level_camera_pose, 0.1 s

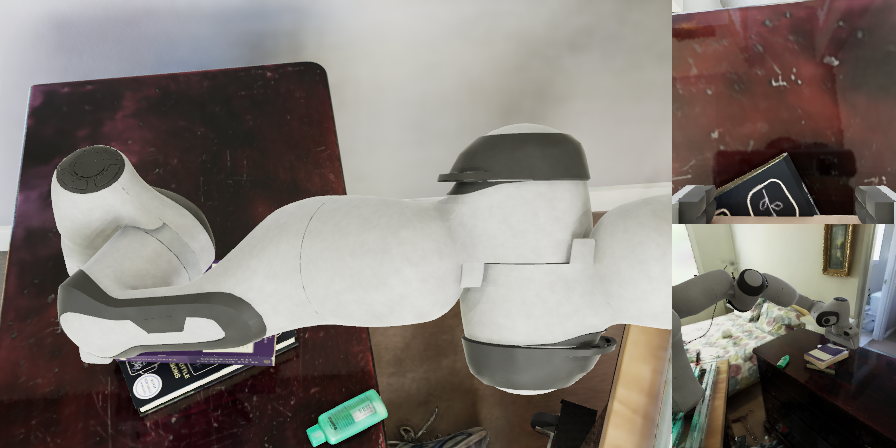R -286 931 543, -13 99 0, 0 0 100, 78. Camera 978, 0 81 59, 100 0 0
R428733386487599500500500600078

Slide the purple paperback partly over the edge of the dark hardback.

R432733383487599500493499600078
